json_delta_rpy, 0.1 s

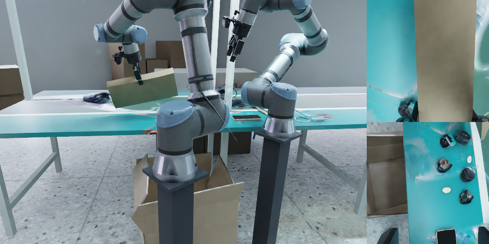R 221 -178 347, 35 9 -93, 78 -58 24, 87. L 615 89 215, 12 -32 -94, 84 -47 27, 49. Camera -607 744 432, 75 -58 -31, -61 -79 1

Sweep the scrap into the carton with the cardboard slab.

{"right": {"grip": 1.00}, "left": {"position": {"x": -1.9, "y": -18.0, "z": -0.3}, "rotation": {"roll": 1.1, "pitch": 0.9, "yaw": -0.2}, "grip": 0.09}}
